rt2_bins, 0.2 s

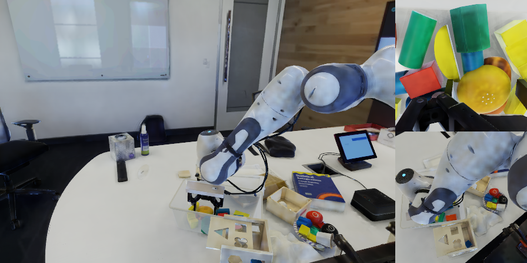R 595 336 32, 0 1 -100, 49 87 0, 78. Camera -141 615 676, 89 -29 -36, -30 -95 3

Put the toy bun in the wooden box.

0 128 128 124 128 128 128 28
